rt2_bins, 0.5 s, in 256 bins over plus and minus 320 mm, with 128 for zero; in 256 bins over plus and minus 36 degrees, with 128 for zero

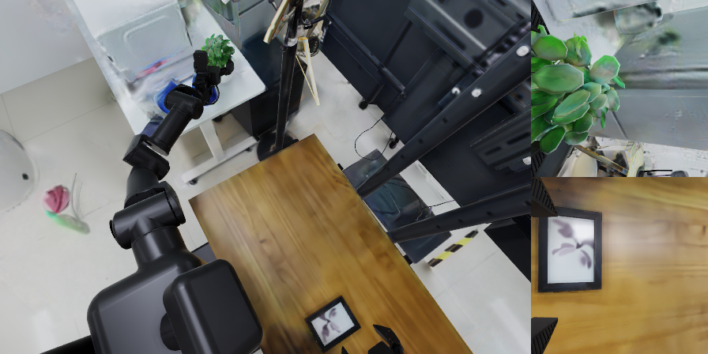R 324 -291 108, 0 42 -91, 100 0 0, 108. L 431 867 110, 53 77 -36, 82 -57 0, 107. Camera 178 8 1012, 17 29 -94, 87 -50 0

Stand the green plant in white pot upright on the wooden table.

0 128 128 128 128 128 128 0 130 130 127 128 128 128 48
